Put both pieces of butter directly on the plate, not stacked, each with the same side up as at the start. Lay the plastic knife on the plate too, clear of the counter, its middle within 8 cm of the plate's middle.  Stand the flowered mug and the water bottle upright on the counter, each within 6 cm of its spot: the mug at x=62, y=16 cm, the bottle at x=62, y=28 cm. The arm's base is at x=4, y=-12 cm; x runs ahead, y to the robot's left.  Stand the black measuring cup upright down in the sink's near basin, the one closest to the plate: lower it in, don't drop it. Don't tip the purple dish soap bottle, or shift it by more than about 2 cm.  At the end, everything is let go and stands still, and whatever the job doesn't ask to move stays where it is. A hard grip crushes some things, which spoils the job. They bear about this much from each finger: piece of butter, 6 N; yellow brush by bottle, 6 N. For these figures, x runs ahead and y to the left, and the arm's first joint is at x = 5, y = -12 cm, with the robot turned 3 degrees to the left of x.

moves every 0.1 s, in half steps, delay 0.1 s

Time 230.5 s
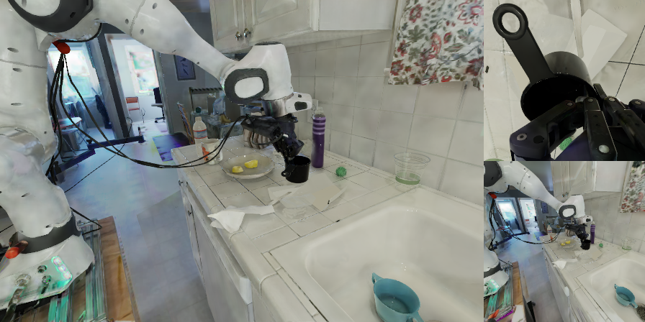C522 R532575420520597514449498586006e412468386

R500490422495542498495
R503494423495540498495
R507496423496542500495
R506496433496536500495
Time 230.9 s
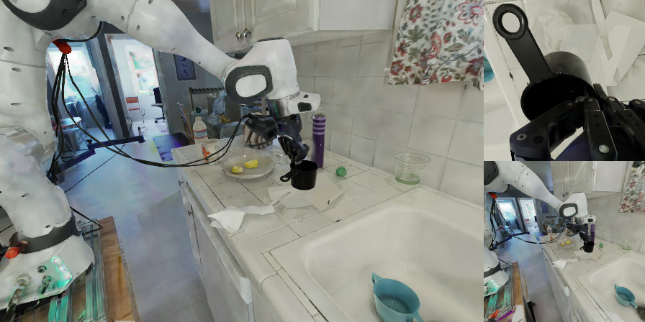C522 R535574408522597509469498595006e412467384

R513498425495538498495
R521500419495542498495
R520500431495536498495
R528502424496538500495
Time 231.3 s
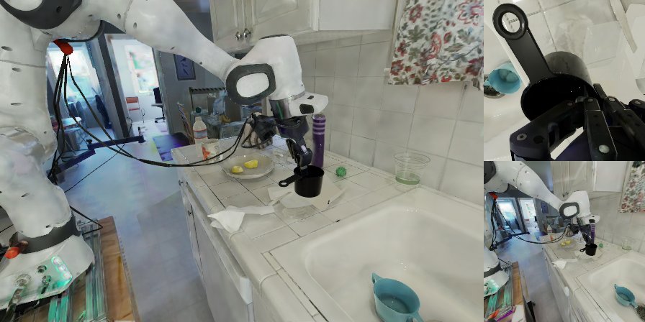C522 R538573397524597505487498599006e413468383

R534504419496542500495
R531504430496536500495
R532506423494540501495
R534506417495542503495
